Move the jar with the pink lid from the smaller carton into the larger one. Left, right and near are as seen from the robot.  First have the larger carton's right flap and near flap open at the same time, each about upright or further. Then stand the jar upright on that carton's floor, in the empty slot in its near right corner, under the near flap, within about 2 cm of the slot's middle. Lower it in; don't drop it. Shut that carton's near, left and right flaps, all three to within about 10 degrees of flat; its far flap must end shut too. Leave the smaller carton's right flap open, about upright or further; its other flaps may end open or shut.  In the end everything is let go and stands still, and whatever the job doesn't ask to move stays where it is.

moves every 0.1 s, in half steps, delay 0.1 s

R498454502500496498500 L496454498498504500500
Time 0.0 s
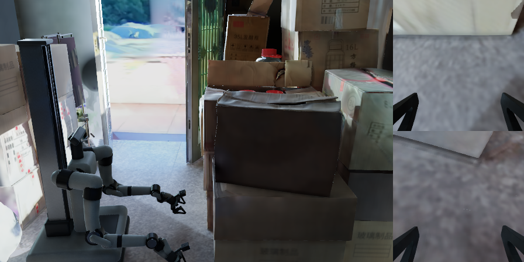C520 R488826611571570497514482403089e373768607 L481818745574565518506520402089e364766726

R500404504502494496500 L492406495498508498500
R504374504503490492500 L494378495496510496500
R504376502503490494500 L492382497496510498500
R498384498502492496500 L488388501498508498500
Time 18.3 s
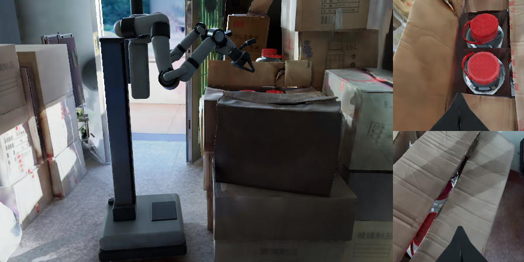C520 R567573650575566499517480403000e469578632 L550573784573566520507521403000e451578778

B518507501
B518506501
B518506501
B519506501
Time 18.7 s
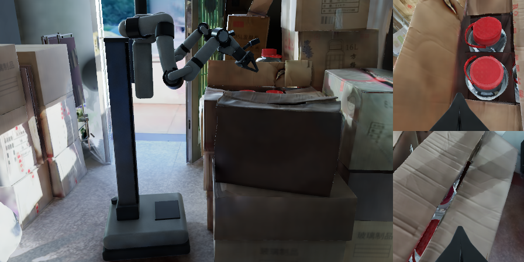C520 R571573652575566500517480403000e474578634 L555573786573566520507521403000e456578781

B519506501
B519507500
B519507501
B519507501
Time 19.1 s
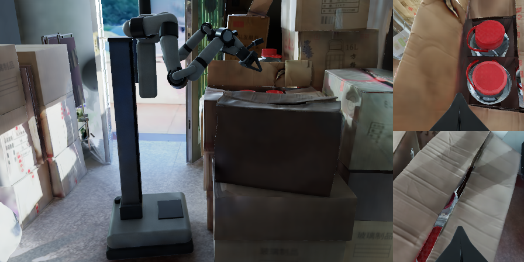C520 R576573655575566500517480404000e479578636 L559573789573566520507521403000e460578783

B519507501
B518506501
B518506501
B518506501
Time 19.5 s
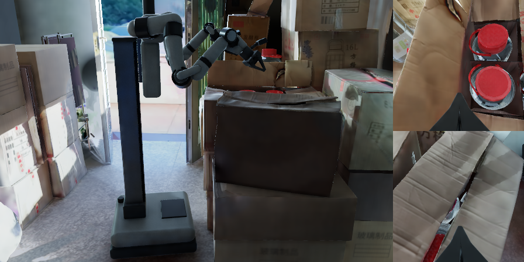C520 R581573657575566500517480404000e484578638 L564573791573566520508521403000e465578785

B519507501
B519507500
B519507500
B519507501
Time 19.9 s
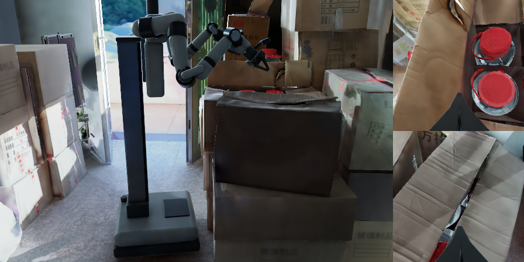C520 R585573659575566500517480404000e488578640 L568573793573566520508521403000e469578787

B519506501
B519506501
B519506501
B518507501
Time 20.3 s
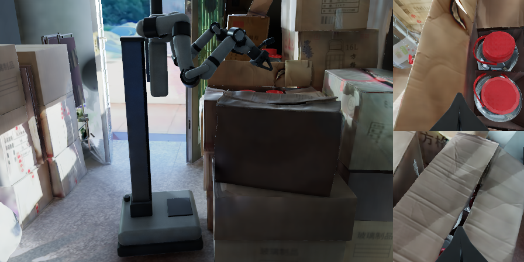C520 R590573662575566500518480404000e493578643 L573573796573566520508521403000e474578789

B518507501
B518507501
B519506501
B519506501
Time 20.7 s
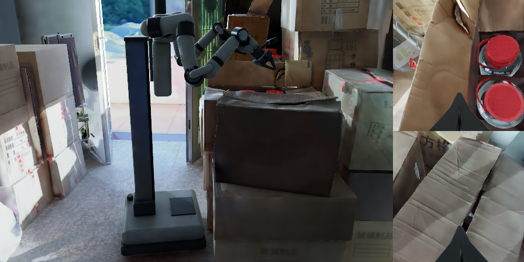C520 R595573664575566500518480404000e498578645 L577573798573566520508521403000e478578792

B519506501
B514505500
B509504500
B505502500
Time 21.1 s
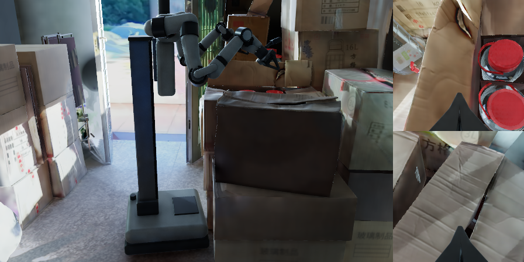C520 R599573666575566500518480404000e502578647 L581573800573566520508521403000e482578793

hold
hold
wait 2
R499522492506512501500 L496516483498514502500
R500544484514524502500 L493536465496530501500
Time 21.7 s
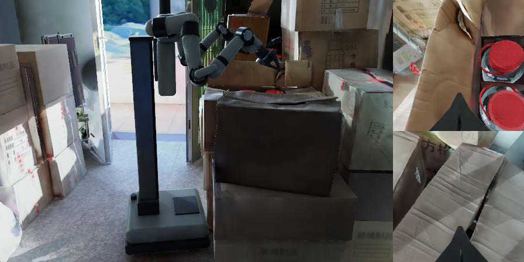C520 R600573666575566499517480403000e502579649 L582573800573566519507521402000e482577795

R493566479517530506500 L487552458495538505500
R487574480517530508500 L484556455495540507500
R483566480517530508500 L485552458495540505500
R479566479517528508500 L484552457496540503500
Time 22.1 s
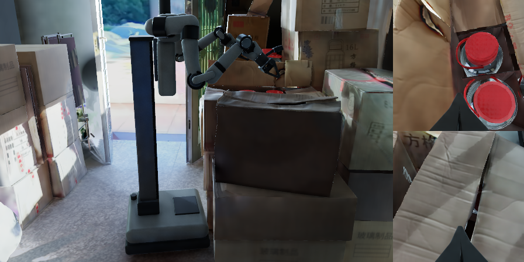C520 R599584662572568491498489401000e499586661 L581582792574567497482516403000e473572805

R474564480515528510500 L482554457497538506500
R472566482513526512500 L481556461497538506500
R470564486513524512500 L485554462497538506500
R466562483511524512500 L484556468497536506500
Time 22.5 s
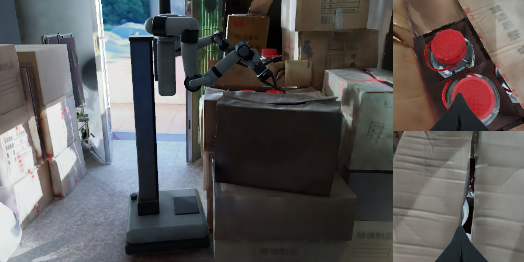C520 R594595658566574485481497402000e496590673 L578592782568568473455511411000e466565813

R477540491507516507500 L485554462495536505500
R490520499503506504500 L487548464496538503500
R498504498 L487550464497538504500e509474509
R499502496e500498516 L490542466498538502500
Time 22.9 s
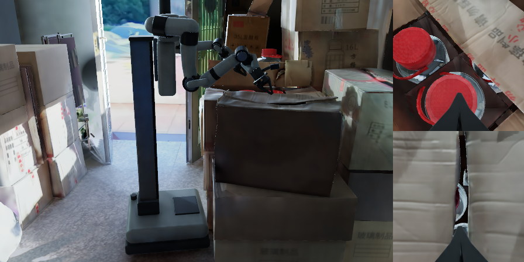C520 R591602657561577482473499404000e494592679 L575603773556568453433505426000e465560816

R497502496e499498520 L491540464496536503500
R499498508 L493542465496536503500
R499496508 L495546465498530502500
R497500504 L498550469500524500500
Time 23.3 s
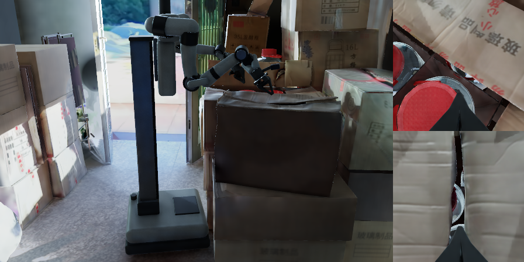C520 R591602656561577481472499404000e494591681 L572613766540568439416500445000e468560815

L501556476504518503500
L501562480506512503500
R501500504 L503558480506508501500
R501498504 L501554478506508503500
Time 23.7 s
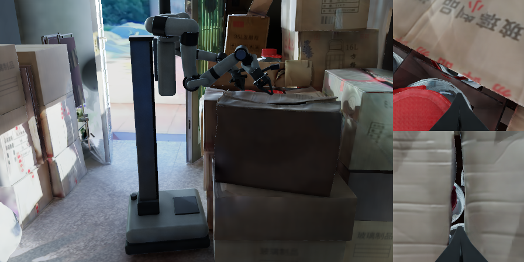C520 R591602656561577481472499404000e494591681 L572626762532571437411500455000e472564811

Re500496514 L501530464504506503500
Re500496514 L500510454
Re500498512 L495498451
Re500498512 L495484451498500498500
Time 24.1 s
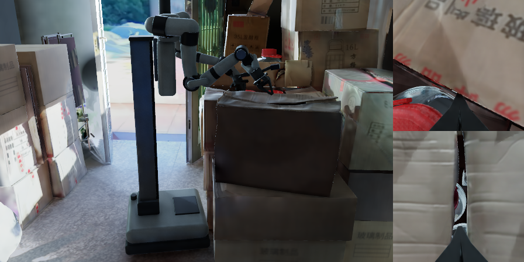C520 R591602657561577482472499404000e494591682 L572632756529572438410499457000e474567808

Re500498514 L503450466495498493500
Re500498514 L500426472491498493500
Re500498514 L498416469489500494500
Re500498514 L497420463487498494500
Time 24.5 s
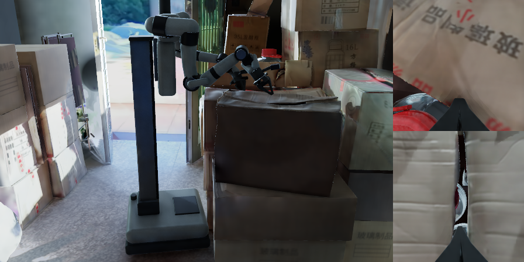C520 R591602657561577482472499404000e494591682 L572624753533571438411501454000e473567809

Re500498514 L496422459485496494500
Re500498514 L496424459485498494500
Re500498514 L492436456487496494500
Re500498514 L492440456487494494500
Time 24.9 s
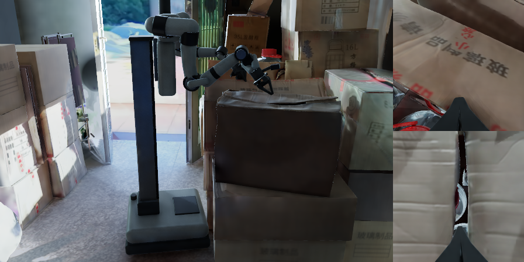C520 R591602657561577482472499404000e494591682 L572609746538564433412501452000e472565810

Re500498514 L492444454487494494500
Re500498514 L495448451489494494500
Re500498514 L496450441487492492500
Re500498514 L496452439487494492500
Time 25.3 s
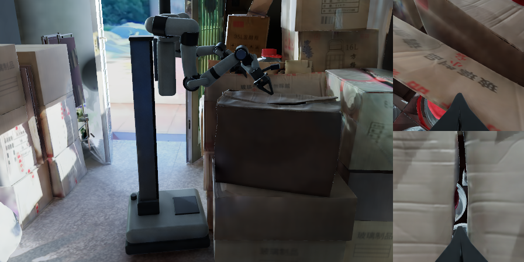C520 R591602657561577482472499404000e494591682 L571599737544557430415501447000e471568809

Re500498514 L493462432487496494500e509516481
Re500498514 L491470430487496494500e511514479
Re500498514 L491470432487496494500
Re500498514 L498474457493496495500
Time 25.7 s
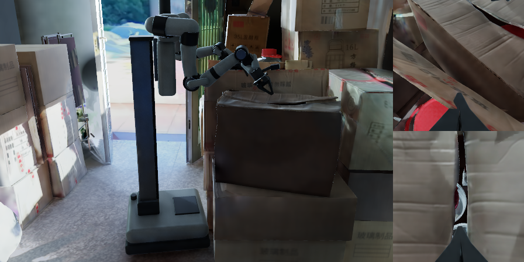C520 R591602657561577482472499404000e494591682 L570593725549549428417500444000e473572805

Re500498514 L497482463495498495500
Re500498514 L497490465495498495500
Re500498514 L497490463495498495500e509500491
Re500498514 L496492469494498497500e508494497
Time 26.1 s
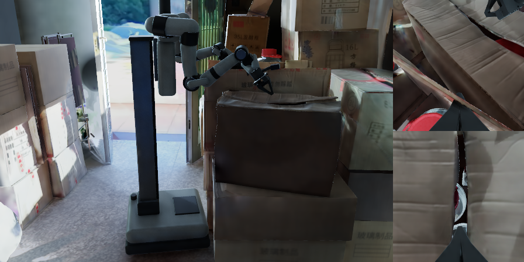C520 R591602657561577482472499404000e494591682 L570590718552545427419500442000e474575801

Re500498514 L497492475496498497500
Re500498514 L502492484496498497500
Re500498514 L499492480
Re500498514 L500494482496498497500
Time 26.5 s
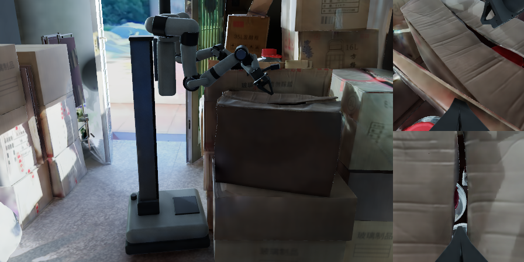C520 R591602657561577482472499404000e494591682 L569589713553542427419499441000e475575800

Re500498514 L498496482e508490501
Re500498514 L500496486499498496500e509486505
Re500498514 L499494494
Re500498514 L502496502
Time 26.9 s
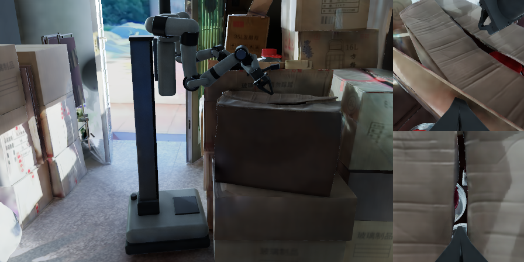C520 R591602657561577482472499404000e494591682 L569589710555540426420500441000e476575799

Re500498514
Re500498514
Re500498514
Re500498514
Re500498514
Re500498514
L498512512506498515500
L498522528512496530500
L501524538517494535500
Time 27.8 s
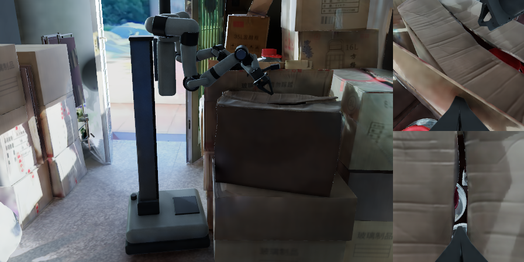C520 R591602657561577482472499404000e494591682 L568591711552546428420496440000e478573800

L506516541516492532500
L503518535516494532500
L503520537516494532500e539476495
L505518537516494532500e541474494
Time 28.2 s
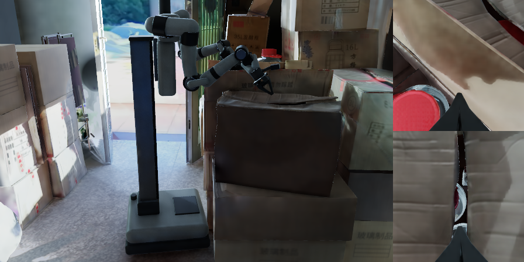C520 R591602657561577482472499404000e494591682 L567598719540566436425483436000e484571799

L507516539516492532500
L505516537516492532500
L502516533513494534500
L502516533513494534500e546464488
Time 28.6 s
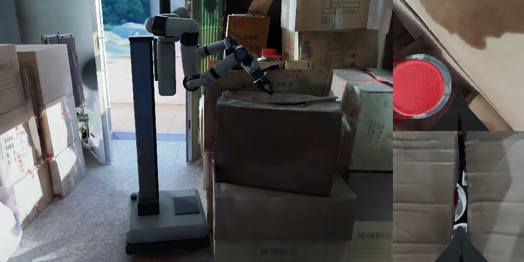C520 R591602657561577482472499404000e494591682 L567604727524581446434473430000e491567797

L505516535514494532500e548456490
L503518537518496533500
L498520532515496534500
L496518526513496534500
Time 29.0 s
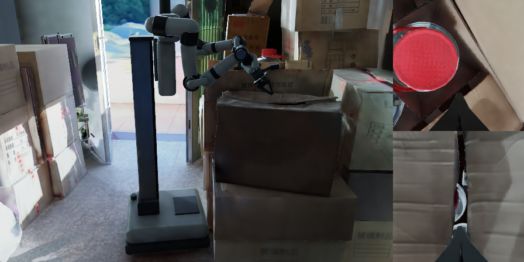C520 R591602657561577482472499404000e494591682 L567609735505590457445467424000e500560794

L498520528514496532500e549426484
L496528528512498528500
L499534524509498521500
L494550517508500513500
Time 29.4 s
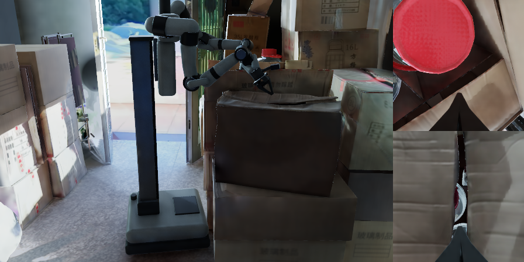C520 R591602657561577482472499404000e494591682 L565616742485592465455462419000e508550790

L485562510505502511500
L489542505e511472491
L491542507501500504500e512472487
L495544507501500504500
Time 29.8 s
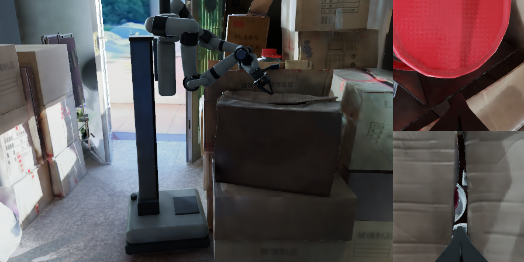C520 R591602657561577482472499404000e494591682 L562628744478592468458461418000e510547788

L493538505
L482530500501504504500
L474526498
L464520497
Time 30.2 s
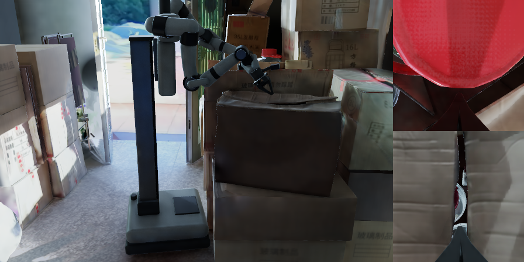C520 R591602657561577482472499404000e494591682 L560634746477592469458462417000e511545786

L460510501e487494522
L467490502e491478521
L477472503
L477464503
